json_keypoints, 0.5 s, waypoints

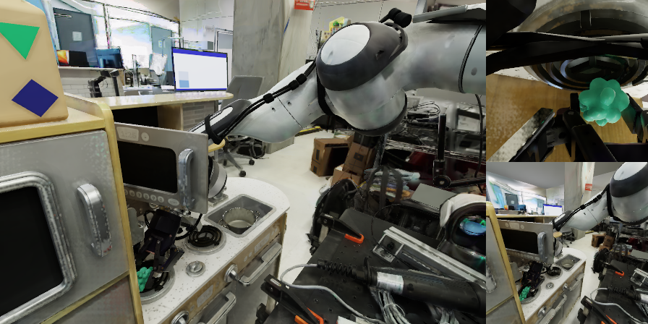R 638 236 39, -22 67 -71, -93 -36 -5, 42. Camera 202 413 511, 59 -72 -36, -76 -65 5
{"arm": {"points": [663.7, 156.5, 124.1, 666.5, 247.4, 40.0, 608.8, 225.4, 37.1]}}

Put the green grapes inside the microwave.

{"arm": {"points": [667.7, 159.2, 121.0, 652.7, 243.3, 36.2, 633.9, 236.4, 35.0]}}
